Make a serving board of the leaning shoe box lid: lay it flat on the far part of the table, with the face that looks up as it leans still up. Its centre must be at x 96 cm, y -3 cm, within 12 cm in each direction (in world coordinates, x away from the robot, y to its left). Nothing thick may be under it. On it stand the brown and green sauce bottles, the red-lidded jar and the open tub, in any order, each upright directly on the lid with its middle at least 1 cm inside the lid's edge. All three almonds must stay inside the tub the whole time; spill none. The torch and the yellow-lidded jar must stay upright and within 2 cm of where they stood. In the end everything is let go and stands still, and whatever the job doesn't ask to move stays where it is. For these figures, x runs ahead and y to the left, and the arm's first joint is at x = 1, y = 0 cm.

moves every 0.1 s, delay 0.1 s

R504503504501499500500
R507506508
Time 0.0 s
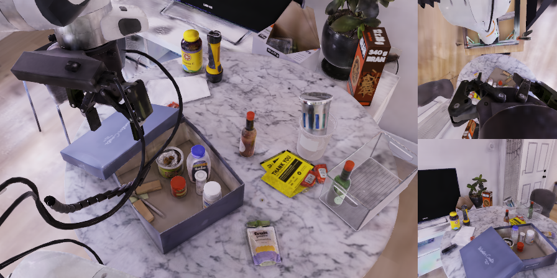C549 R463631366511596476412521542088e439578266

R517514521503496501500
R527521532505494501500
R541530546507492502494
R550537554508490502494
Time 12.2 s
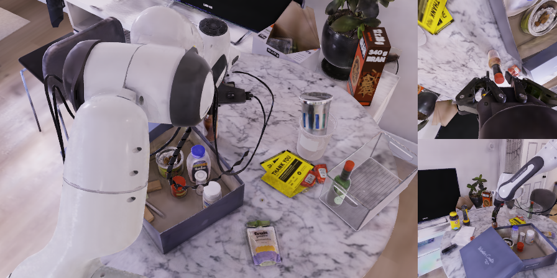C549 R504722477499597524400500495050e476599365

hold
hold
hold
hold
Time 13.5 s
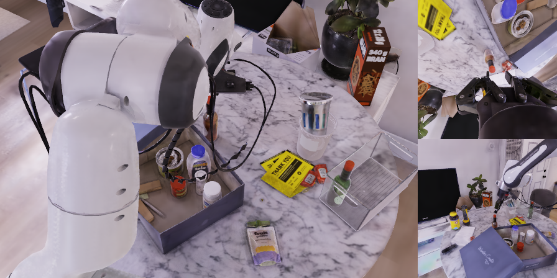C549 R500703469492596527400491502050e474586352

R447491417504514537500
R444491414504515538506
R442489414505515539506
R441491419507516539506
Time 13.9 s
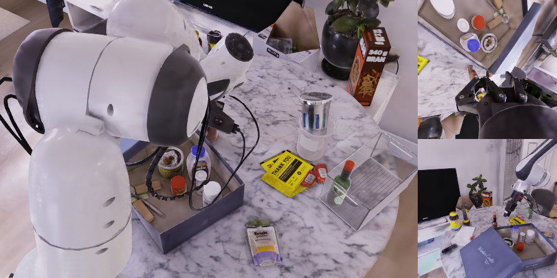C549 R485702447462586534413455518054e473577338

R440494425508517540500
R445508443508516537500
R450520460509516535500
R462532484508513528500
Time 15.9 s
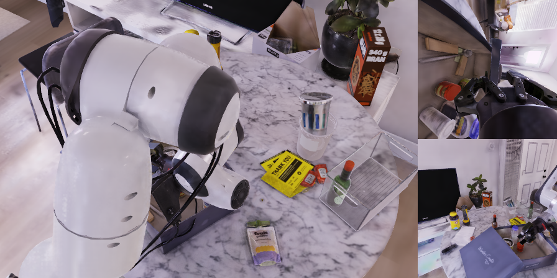C549 R458720423431542559468409528057e484582343

R499498499
R499498499
R499498499
R499498499
R499498499
R499498499
R498500503
R496501508
R493506519
R489512530
R484520536
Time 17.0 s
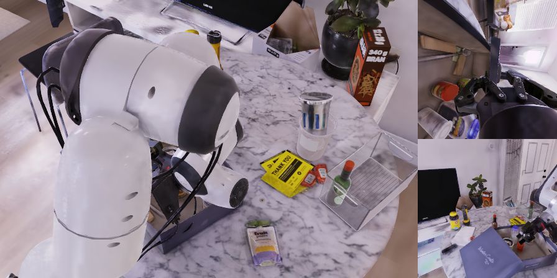C549 R457719425432541560469409527057e484583344

R480528538
R477532534497499499500
R476533530497500499500
R480529523
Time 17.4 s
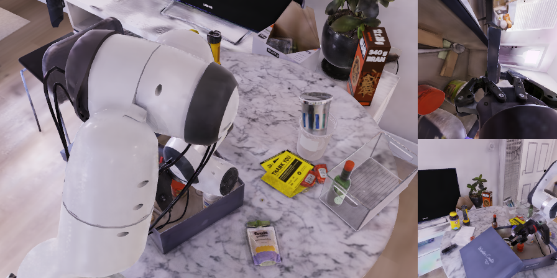C549 R451722435431540560469409526057e484587349

R485526518
R492521511
R498516507
R501514504499500497460
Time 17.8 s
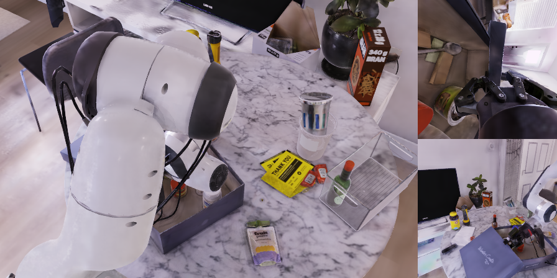C549 R446726439431540560470408527057e484591354

R501512503499500497460
R501512502498500497460
R501512502498500498460
R499510502499500498467
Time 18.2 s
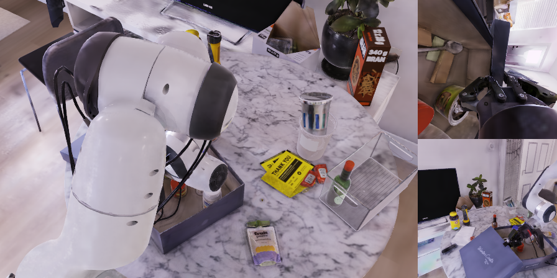C549 R447727440431541560469409527032e484591355

R499509501499500499470
R499507500499499499470
R499506499499499499470
R499506499
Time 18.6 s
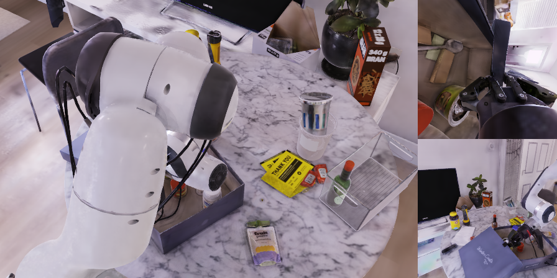C549 R447728441432541560469409527030e484592355

R499506499
R500506498
R500506498
R500506498
R500506498
R500505498
R500505498
R500498498
R500491498
R501470498499500500490
R503449499499501500490
R508421501500503502490
R512398501502505503490
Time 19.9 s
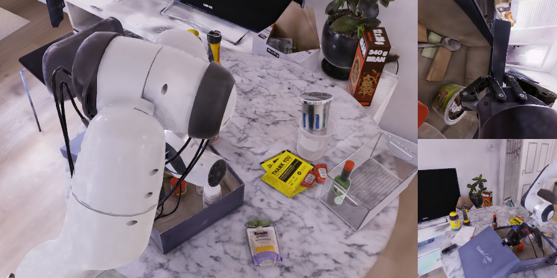C549 R447724443432542560468409528030e482590353

R522388501503508504490
R530386501503510504490
R545399506503512504490
R558414511502514504490
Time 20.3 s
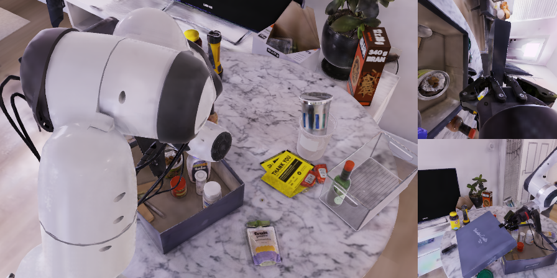C549 R454698450437539567472408528030e475578340

R571438518501516504490
R578456524501516503490
R582469532501516503490
R584476538501516503490
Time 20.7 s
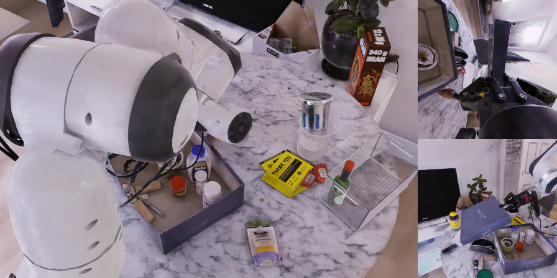C549 R475681457450538578478407530030e472574332

R584480543501517504490
R585482547501517504490
R586482549501517504490
R587480551502517504490
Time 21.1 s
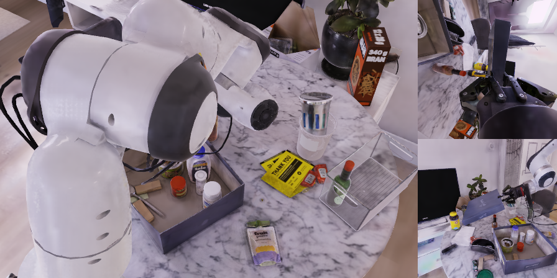C549 R500677468464538585483408534030e478577336

R589479552502518504490
R590479552503518503490
R590480552503518503490
R591481552503518503490
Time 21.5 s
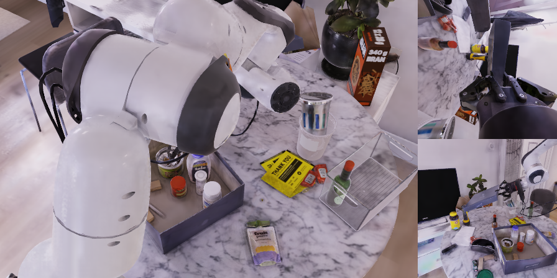C549 R525675481481539590490408537030e485584344

R585493549502517503490
R580504546501517502490
R561527536499513502490
R546544527497511502490
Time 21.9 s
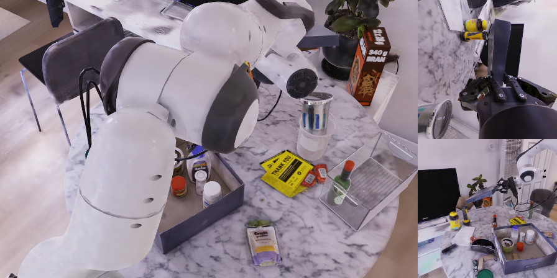C549 R549676493497539592497408539030e492595354

R526562515496507502490
R512571505496505501490
R504573499496502500490
R500571496496501499490
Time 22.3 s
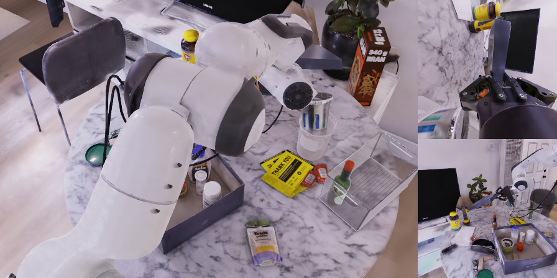C549 R554699495503546589502411546030e496608363

R503558498
R506547501499500499490
R510528505
R512515507
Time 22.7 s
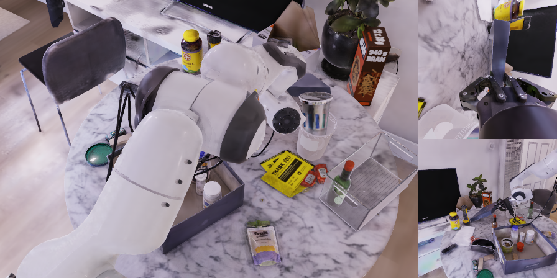C549 R551723493503552585503415552030e498619368

R511508505502501499514
R509509501500500500512
R508518496498500500525
R508524494497500500518
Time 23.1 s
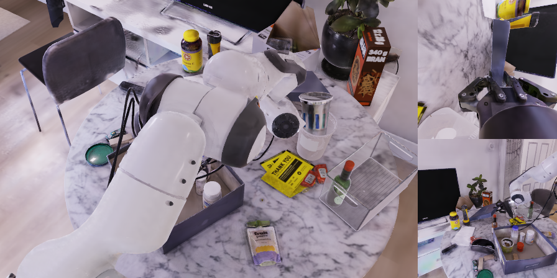C549 R552729493503552585503415552041e499624369

R508526493497500500513
R508526494
R509524495498500500500
R510522497499499499500
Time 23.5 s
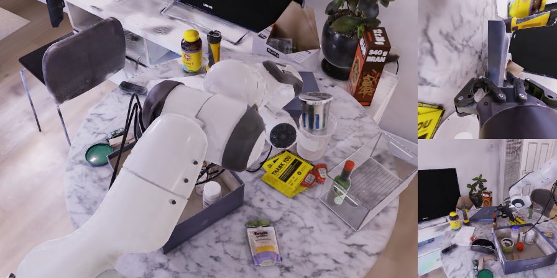C549 R551741489503557582504418557058e499629371

R510518499499499499500
R510515500499499499500
R510506496
R509499492
